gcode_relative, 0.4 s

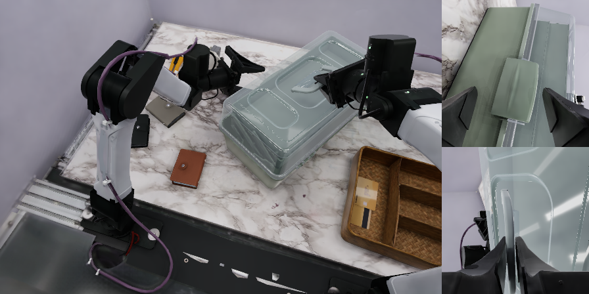R 413 -77 224, 78 33 -53, -32 -51 -80, 9. L 476 93 109, 68 -70 -21, 18 -11 98, 79. Camera -119 0 714, 49 16 -85, 30 -95 -1

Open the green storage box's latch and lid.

T1 G91 G1 X-0.4 Y0.0 Z0.0 A0.0 B0.0 C0.0 S0.0
T2 G91 G1 X-0.4 Y-0.3 Z1.1 A0.1 B0.2 C-0.1 S80.2
